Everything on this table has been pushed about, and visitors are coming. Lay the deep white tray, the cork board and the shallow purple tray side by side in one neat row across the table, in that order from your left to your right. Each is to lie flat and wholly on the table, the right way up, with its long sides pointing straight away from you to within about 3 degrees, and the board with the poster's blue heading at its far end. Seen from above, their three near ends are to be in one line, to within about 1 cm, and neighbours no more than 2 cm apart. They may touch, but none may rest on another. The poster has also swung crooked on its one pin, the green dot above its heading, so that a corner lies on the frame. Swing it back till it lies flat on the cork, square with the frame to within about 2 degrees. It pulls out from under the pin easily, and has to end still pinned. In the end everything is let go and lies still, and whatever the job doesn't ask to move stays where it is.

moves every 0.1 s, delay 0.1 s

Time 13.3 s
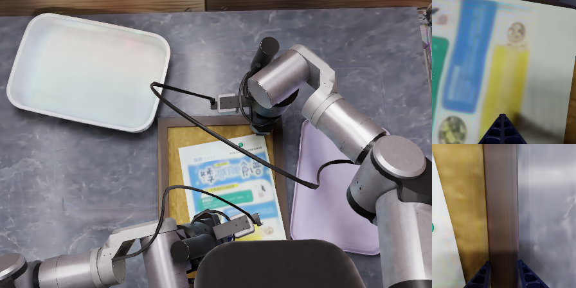C576 R523776332481598500496499600026e566684280 L511770262547587515535498406000e417709235

L513514498501506498500
L508512498501504499500
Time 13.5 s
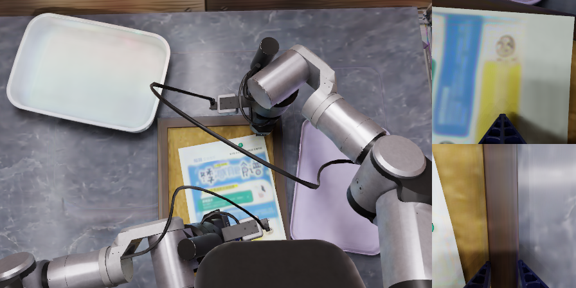C576 R523776332481598500496500600026e566684280 L515773262549586514528499404000e419711235

L504506499
L503501498
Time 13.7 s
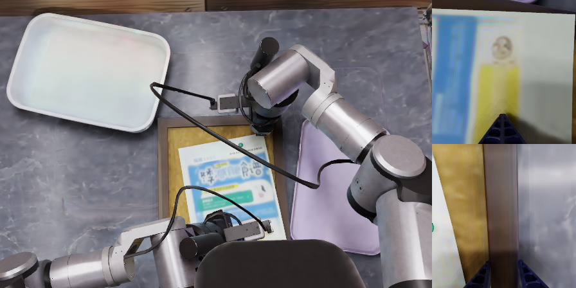C576 R523776332481598500496500600026e566684280 L516775262550586513526500404000e420711235

L502499500
hold
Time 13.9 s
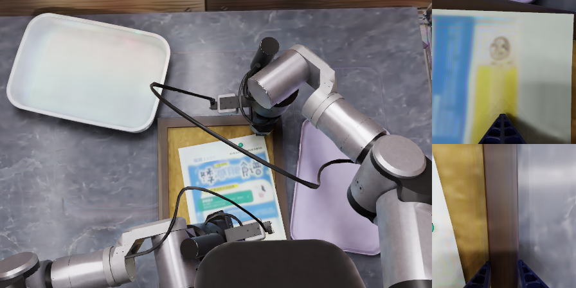C576 R523776332481598500496500600026e566684280 L516775262550586513526500403000e420711235

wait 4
L500501500
L500503500
L500505499
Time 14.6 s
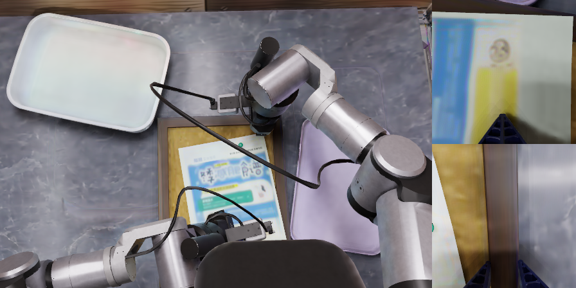C576 R523776332481598500496500600026e566684280 L517775262550585513526500403000e420711235

L500505499
L500505499
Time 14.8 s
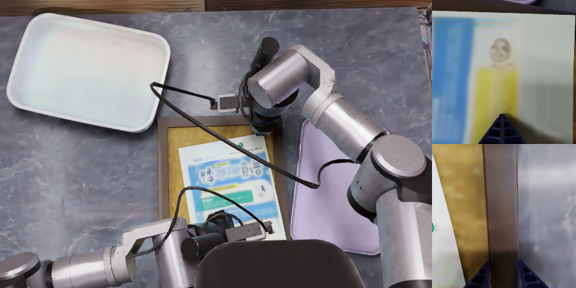C576 R523776332481598500496500600026e566684280 L517776262550585513526500403000e421711235

L499504499
L499504499
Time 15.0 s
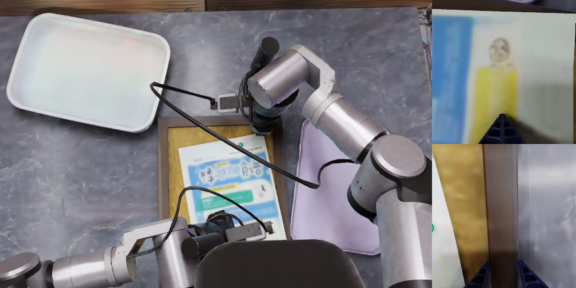C576 R523776332481598500496499600026e566684280 L517777262550585513526500403000e421712235

L498503499
L498503499
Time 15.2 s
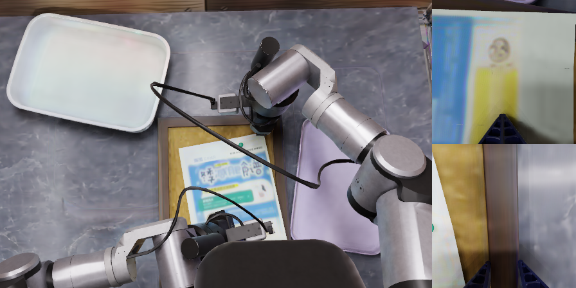C576 R523776332481598500496499600026e566684280 L517777262551585513526500403000e421712235

L498503499
L496502499499501501500
L495502499499502501500
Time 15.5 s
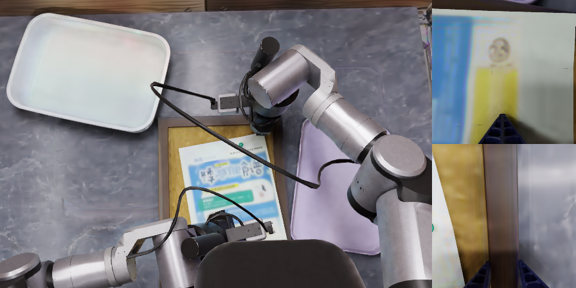C576 R523776332482598500496499600026e566684280 L517777262551585513525500403000e421712235

L491502499500503501500
L488503501500504501500
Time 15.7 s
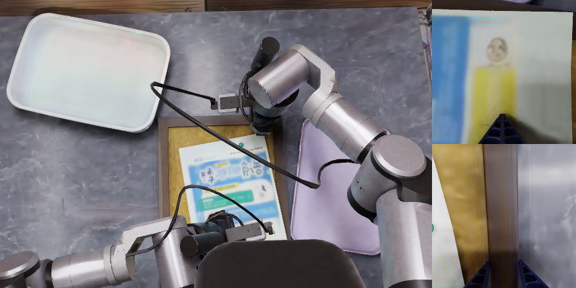C576 R523776332482598500496500600026e566684280 L517777262551585512523499403000e420711235

L485503501500505501500
L485503502500504501500
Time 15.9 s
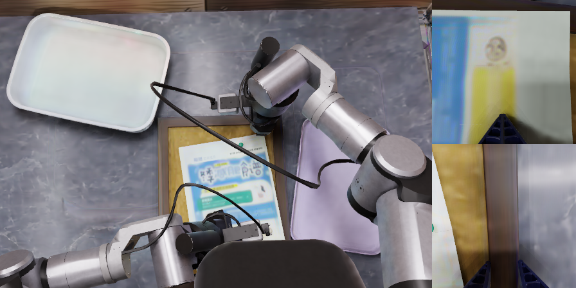C576 R523776332481598500496500600026e566684280 L515777261552585510520499402000e418709236

L488503502
L489503503500502502500
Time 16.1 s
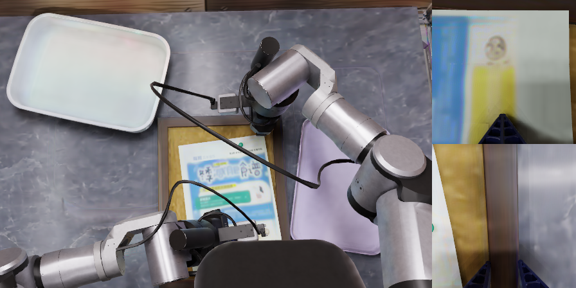C576 R523776332481598500496500600026e566684280 L513777261553585508517499401000e416708237

L489503503500503501500
L489503503500503501500
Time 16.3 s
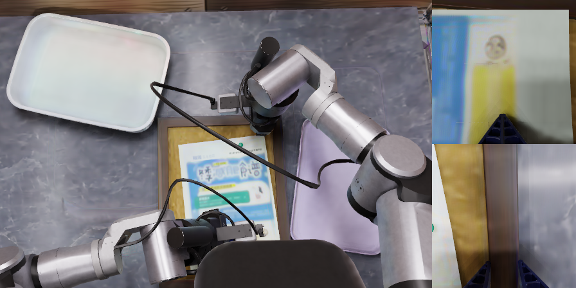C576 R523776332481598500496500600026e566684280 L512777261553585507515499401000e415707237

L491503503
L491504503501501502500
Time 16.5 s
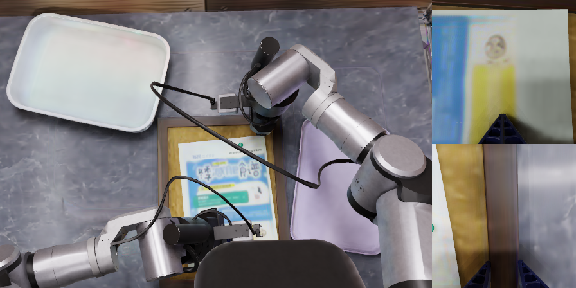C576 R523776332481598500496500600026e566684280 L511777262553585506513499401000e414706238

L490504503501502502500
L490503502
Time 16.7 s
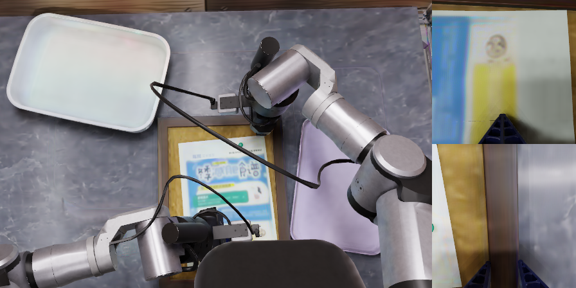C576 R523776332481598500496500600026e566684280 L511777262553585506512499401000e414705238

L491504502
L493504501
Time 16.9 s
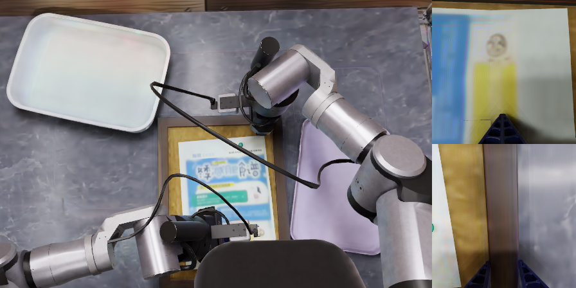C576 R523776332481598500496500600026e566684280 L510777262553585506511500401000e413705238

L494503501
L494503501
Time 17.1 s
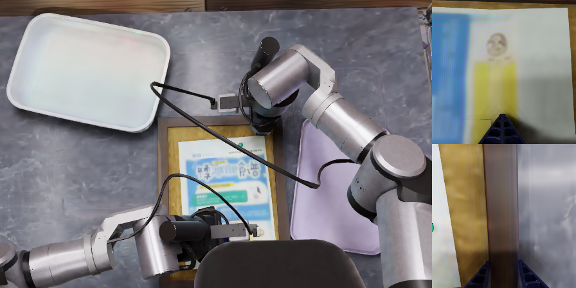C576 R523776332481598500496500600026e566684280 L510777262553585506511500401000e413704238

L494504501
L500500500500500500500
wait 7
L498500500
L497500500500501500500
L495501501500503500500
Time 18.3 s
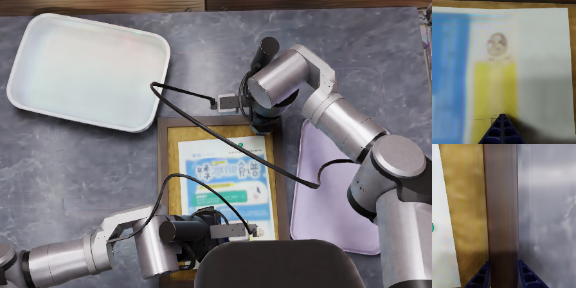C576 R523776332481598500496500600026e566684280 L509777262553585505510500401000e413704239

L493501501500503500500
L494502502
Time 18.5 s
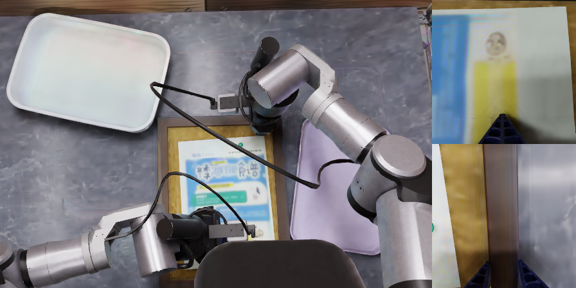C576 R523776332481598500496500600026e566684280 L509777262553585504508500400000e412703239

L495502501500502501500
L494502501
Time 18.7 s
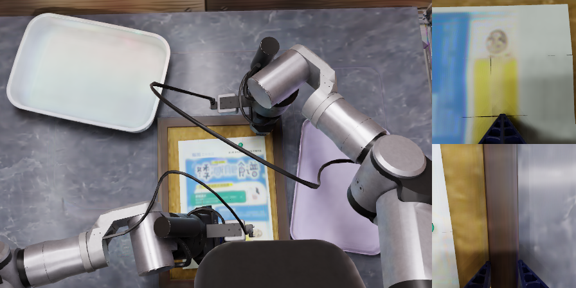C576 R523776332481598500496499600026e566684280 L508777262553584503507500400000e411703239

L494502501500502501500
L495502501
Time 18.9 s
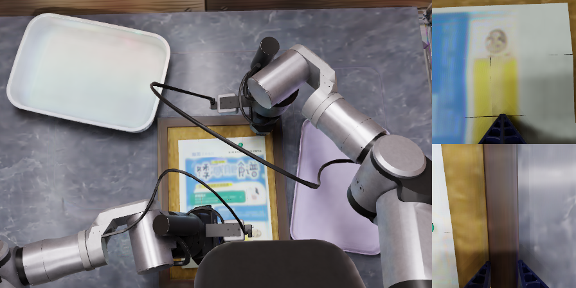C576 R523776332481598500496499600026e566684280 L507777262553585503505500400000e411702240

L497502501
L497502500
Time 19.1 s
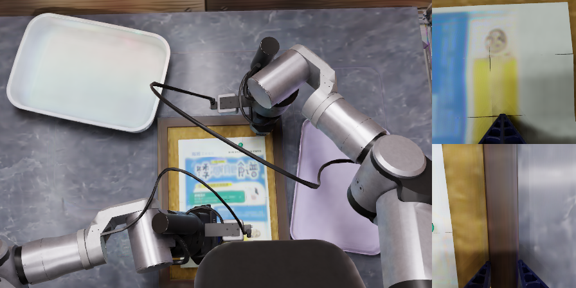C576 R523776332481598500496499600026e566684280 L507777262553585502504500400000e411702240

L498502500
L498502500
L500500500
hold
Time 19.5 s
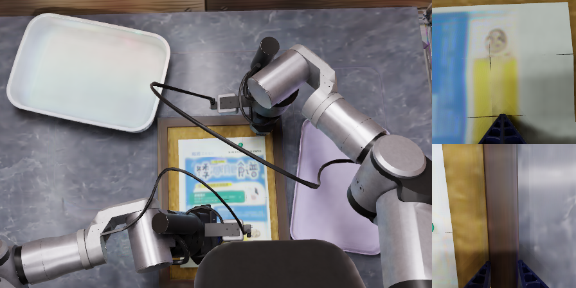C576 R523776332481598500496499600026e566684280 L507777262553585502504500400000e411702240

hold
hold
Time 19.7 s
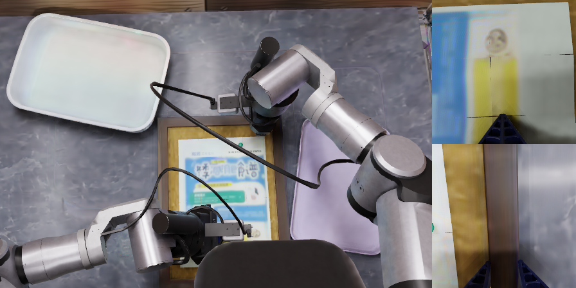C576 R523776332481598500496499600026e566684280 L507777262553585502505500400000e411702240

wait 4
R500501500 L500496500
R500502500 L500492500
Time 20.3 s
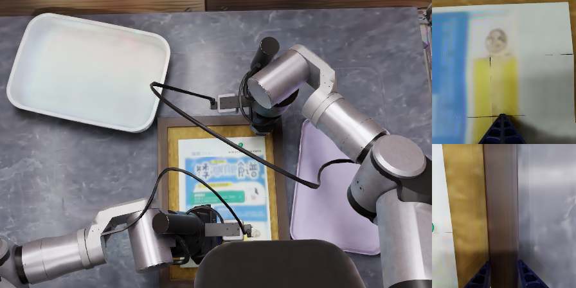C576 R523776332481598500496499600026e566684280 L507777262553585502505500400000e411701240

R500502500500500500514 L499484501500499499500
R499501500500500500513 L498478504500498499500
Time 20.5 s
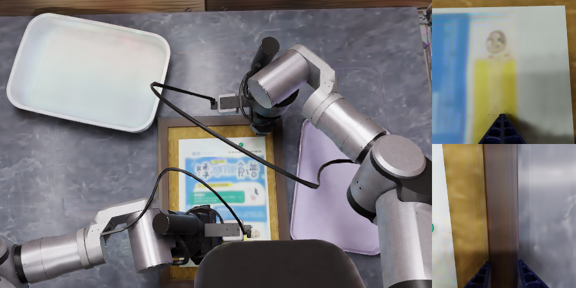C576 R523777332482598500496500600026e566684280 L506775262552585502505499400000e410701241

R499501500500500500511 L483474516498486501500
L469471527497475502500
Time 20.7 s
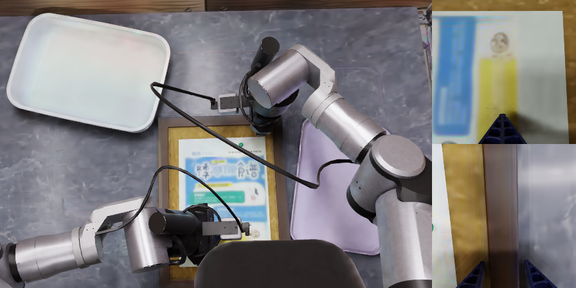C576 R523777332482598500496500600036e566684280 L504771264552585504510498401000e408699241

R505488499499502500500 L461474531497470502540
R510475497499504500500 L462477531496469502540
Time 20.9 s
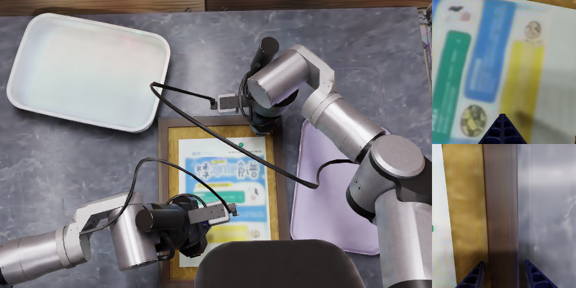C576 R523776332482598499496500600037e567683281 L496766270548587511530496405005e404695239

R526475490497514498500 L461481530496469502540
R536484480494523496500 L461482530496470501520
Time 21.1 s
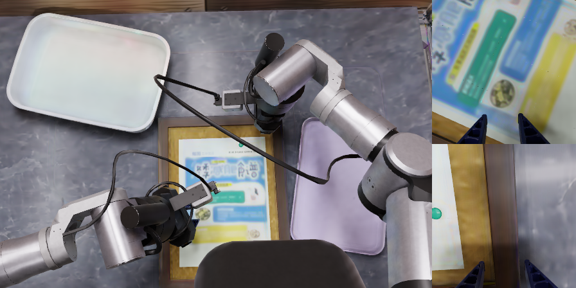C576 R527771331483598500503501600037e572681281 L488762276543588519551493414036e400692236

R542492475493526495493 L461485528495470500507
R540493476493526496493 L461486529495469500500e493495488
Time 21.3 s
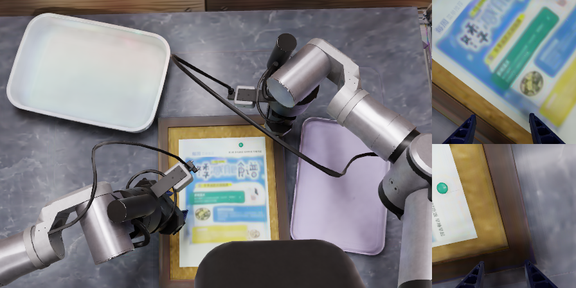C576 R535768327486599498522505598036e580680280 L479759282538589525569491428049e398689234

R541495476493527496500 L461490528495469499500e496499489
R543495476493527496500 L463492527495469498500
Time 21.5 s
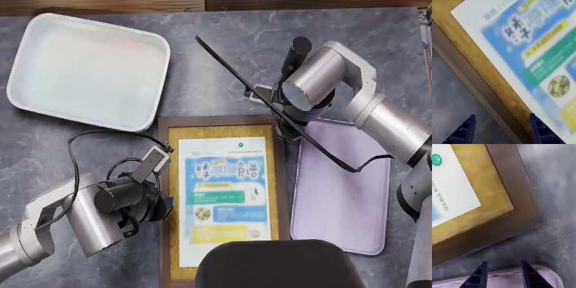C576 R544766323489599496541508591031e587680278 L471756287532590529583488446049e396688232

R544496474492527497500 L462494526495469499500
R545497473492527497500 L463494526495469499500
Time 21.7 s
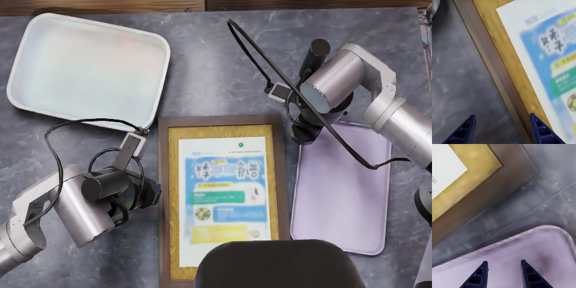C576 R553765318490599493558511580031e594679275 L463755293526591532593485467049e396687231

R546499472492527498500 L464495525495469498500
R545500471492527499500 L465495526496468497500
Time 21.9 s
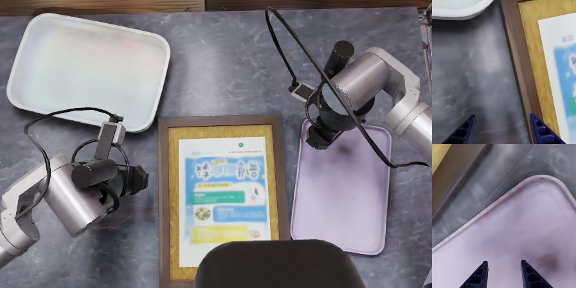C576 R562765313491599489573514566031e600678272 L455754297519592533598484490049e395687231

R547502471492528500500 L468495527497468496500
R547503470492528501500 L470496528497469496500
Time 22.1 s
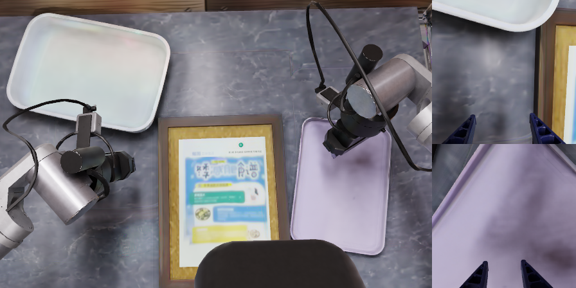C576 R572765307489598486585517550031e607677267 L447753302512593534597482514049e396687231

R548504470492528501500e527501469 L472497528497469495500e510512509
R547504470491528502500e523502469 L473498528498469495500e512513510
